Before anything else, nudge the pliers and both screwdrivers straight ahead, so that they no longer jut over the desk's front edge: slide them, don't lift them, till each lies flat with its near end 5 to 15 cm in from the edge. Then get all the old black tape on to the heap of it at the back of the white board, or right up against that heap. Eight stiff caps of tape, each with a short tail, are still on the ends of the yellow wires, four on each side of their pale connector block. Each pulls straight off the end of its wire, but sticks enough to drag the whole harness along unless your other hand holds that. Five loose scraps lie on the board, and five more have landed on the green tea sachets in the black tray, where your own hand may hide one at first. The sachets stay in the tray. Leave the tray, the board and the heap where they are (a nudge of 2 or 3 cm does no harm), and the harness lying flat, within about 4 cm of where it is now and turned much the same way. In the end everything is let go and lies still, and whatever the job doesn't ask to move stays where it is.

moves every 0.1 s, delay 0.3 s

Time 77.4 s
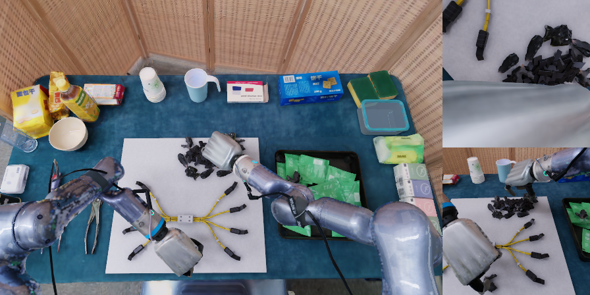C569 R502692317500600500414500550062e567601254 L474697251500600500559500419053e432599259

R521497495500516500500 L511510489
R524497494500519501500 L511515489
R523497494500519501500 L508519493
R521498494500519500500 L504518497
R519498494500519500500 L502513498
R518499494500519500496 L501508499499500499495
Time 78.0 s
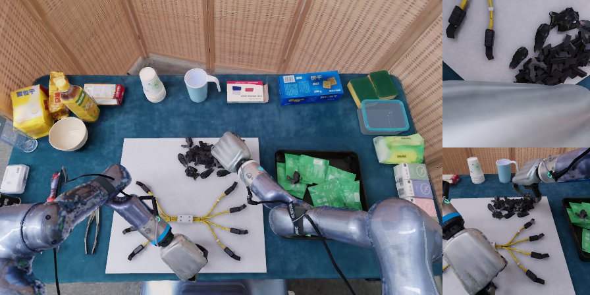C569 R510691315500600500426500567062e565597255 L478701247499600500559501419053e434601259

R518500494500519500500 L500505499499500499495
R516499495500519501500 L499502499499500500489
R515499495500519501500 L500501499499500500495
R516499495500519500500 L500501499500500500489
R516499495500519500500 L500501498500500500495
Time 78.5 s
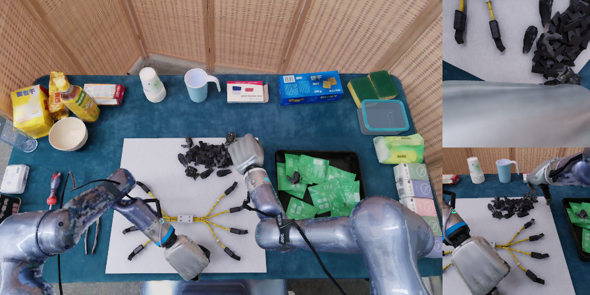C569 R521690313501600500454500589062e560596256 L479706247500600500559500419051e435607258

R516499496501519501500 L500492499500500500489
R516499496501519501500 L500484501500500500489
R517500496500520500500 L501475507500500500489
R517500497500520500500 L503471513500500500495
R517500497501519500500 L503481509500500499495
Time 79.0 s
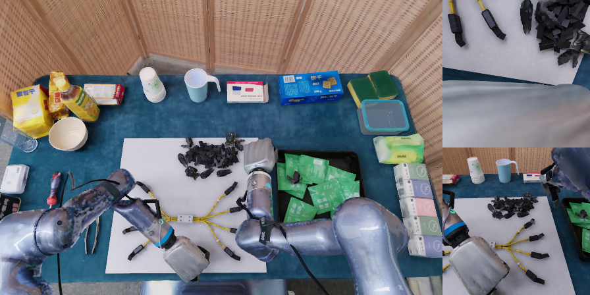C569 R530690310500600500486500599062e554600257 L478705246500600500559500419042e435605258

R518500496501519500500 L502494501500500499495
R518501495501520501500 L500500498500500500505
R518501496500520501500
R518502496500518500500
R517502497501516500500
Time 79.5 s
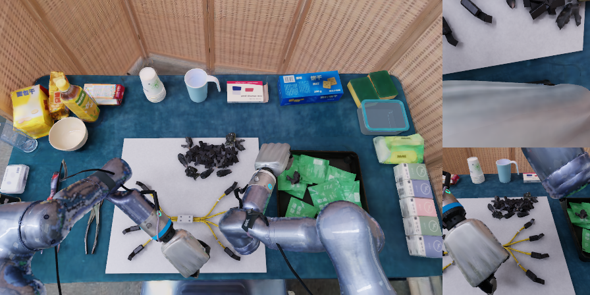C569 R539690307501600500521500598062e549604256 L479696249500600500559500419042e435598259

R513502496500512500500
R510501497500510500500
R508501498501508501500
R507501498501506501500
R507501499500506500500
